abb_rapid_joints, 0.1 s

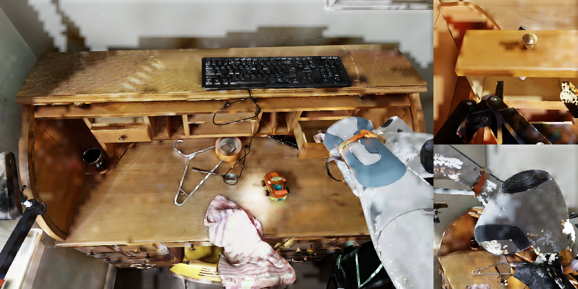R joints -56 27 27 -105 27 160 -61, 668 -379 449, 61 -1 -79, -4 100 -4, 67. Camera 221 21 1082, 57 1 -82, 3 -100 0
MoveAbsJ [-55.9,26.6,27.0,-104.6,26.5,160.1,-60.9], vmax, fine, tool0;
g_MoveTo 67.5;

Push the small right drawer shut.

MoveAbsJ [-60.3,29.0,32.0,-107.7,32.5,165.8,-69.1], vmax, fine, tool0;
g_MoveTo 67.0;
